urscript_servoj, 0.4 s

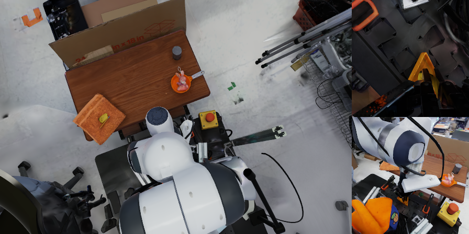R joints 11 4 -12 -168 1 159 -60, 261 -10 25, -22 1 -97, -81 55 19, 9. Camera 186 -17 1154, 16 -6 -99, -33 -94 0
servoj([0.1893, 0.0724, -0.2163, -2.9357, 0.0252, 2.7824, -1.0420])
rq_move(228)

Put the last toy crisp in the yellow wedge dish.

servoj([0.1893, 0.0731, -0.2139, -2.9357, 0.0269, 2.7830, -1.0420])
rq_move(189)
